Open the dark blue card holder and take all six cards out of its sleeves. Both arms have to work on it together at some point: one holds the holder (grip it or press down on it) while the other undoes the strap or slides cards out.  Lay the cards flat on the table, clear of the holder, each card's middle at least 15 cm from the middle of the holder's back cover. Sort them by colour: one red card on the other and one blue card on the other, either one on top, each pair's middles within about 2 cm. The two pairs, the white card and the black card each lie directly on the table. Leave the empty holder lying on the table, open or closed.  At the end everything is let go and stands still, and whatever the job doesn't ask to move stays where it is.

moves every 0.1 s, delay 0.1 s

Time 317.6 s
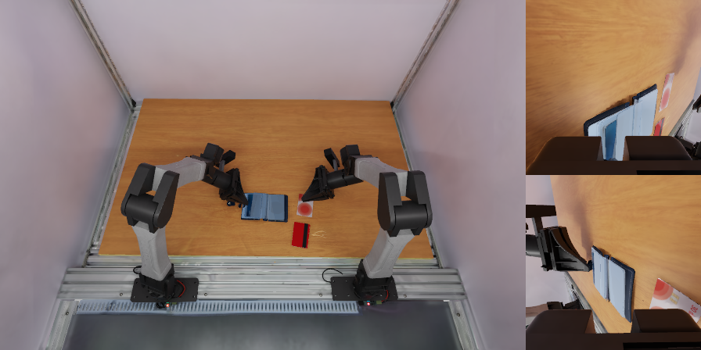C560 R532719353414551501551586501007 L486731352572569489569428499000

L502511499499500503500
L504511499499500503500
L504511500499500503500
L504511500499500504500
L504512501499500504500
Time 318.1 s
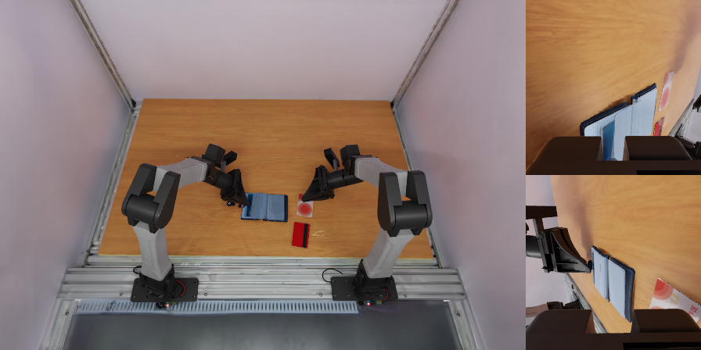C560 R532719353414551501551586501007 L488731351572568488569427499000

L504505502499500503500
L504498503500499501500
L503499505
L502499505
L502499505
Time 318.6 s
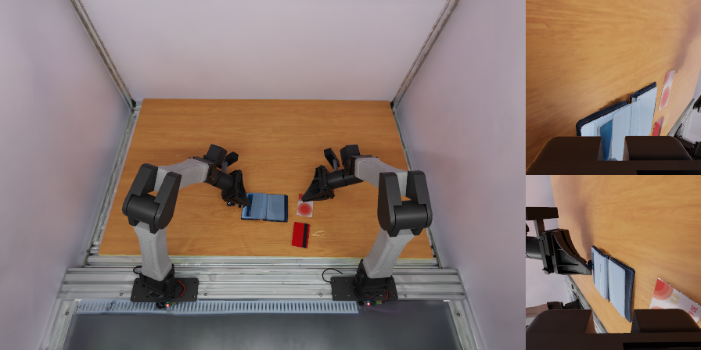C560 R532719353414551501551586501007 L488731350572569487569428500000

L502499505
L502500505
L502499505
L502500505
L502500505
L501499505
L501500504
L500501503
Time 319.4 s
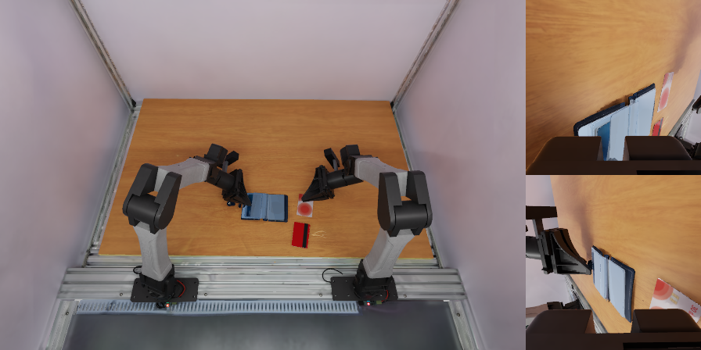C560 R532719353414551501551586501007 L489731351571569488570428499000

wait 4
L497502500
L495502500
L492502500
L491502499
L492502499
L493502500
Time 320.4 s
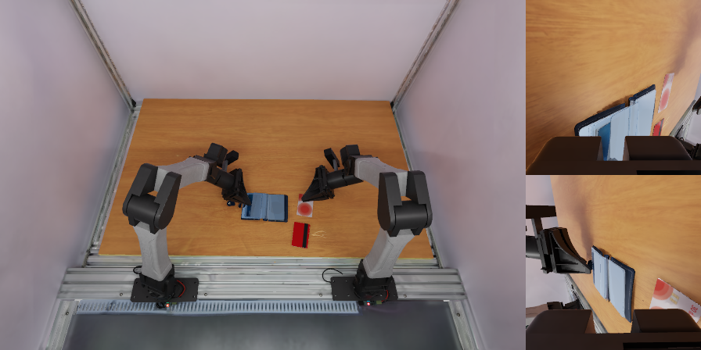C560 R532719353414551501551586501007 L488731351571570488570429499000

L494505499
L494507499499501501500
L494510498
L494512499
L496512499
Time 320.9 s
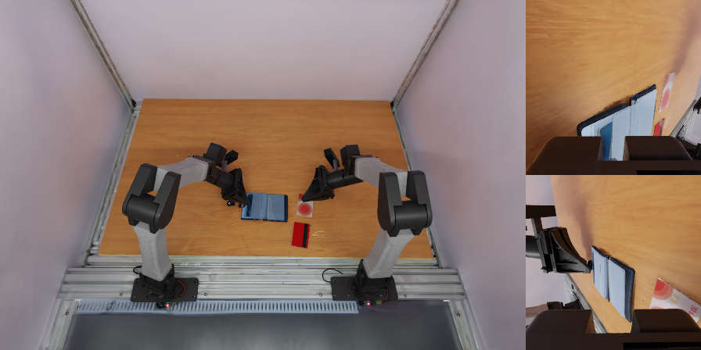C560 R532719353414551501551586501007 L488731351571570488570429499000

L497512498499500502500
L499511498
L500511497
L501511496497500502500
L503511495497500502500
